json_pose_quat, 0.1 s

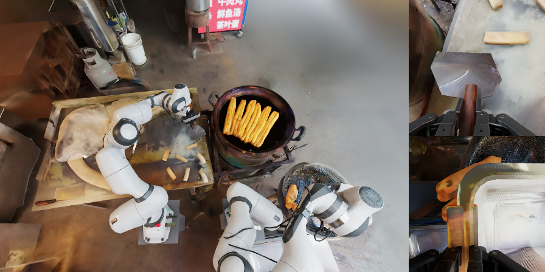R -27 -583 417, -4 -9 -99, 8 -99 9, 11. L 610 47 203, -19 -14 -97, -40 91 -5, 20. Camera -80 -31 1335, 46 -1 -89, -3 -100 0
{"right": {"position": [-0.027, -0.583, 0.417], "rotation": [0.047, 0.998, 0.041, -0.021], "gripper": 0.011}, "left": {"position": [0.610, 0.047, 0.203], "rotation": [0.106, 0.202, -0.972, 0.049], "gripper": 0.020}}

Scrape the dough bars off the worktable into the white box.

{"right": {"position": [0.010, -0.564, 0.437], "rotation": [0.063, 0.996, 0.066, 0.003], "gripper": 0.000}, "left": {"position": [0.612, 0.038, 0.225], "rotation": [0.090, 0.150, -0.985, 0.007], "gripper": 0.000}}
